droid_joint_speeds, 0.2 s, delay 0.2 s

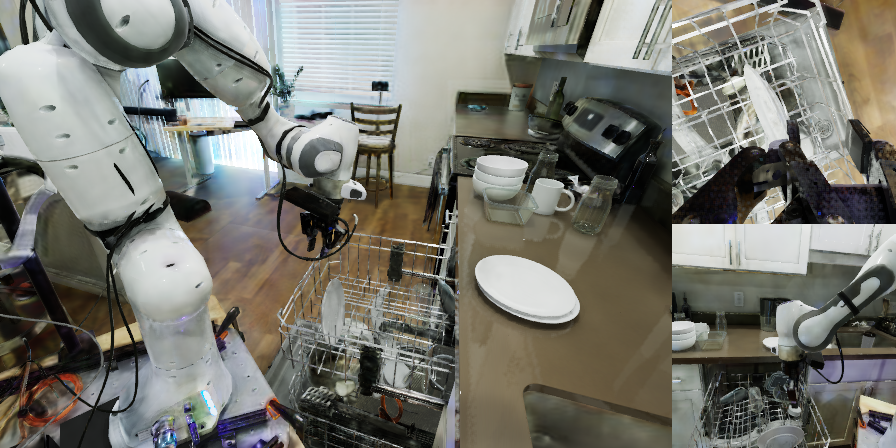R joints 3 -11 10 -148 10 128 -10, 371 111 0, -18 5 -98, -29 95 10, 36. Camera -25 -506 484, 52 71 -48, 81 -59 2

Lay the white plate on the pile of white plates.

[-0.02, 0.32, -0.09, 0.08, 0.14, 0.24, -0.60, 0.57]
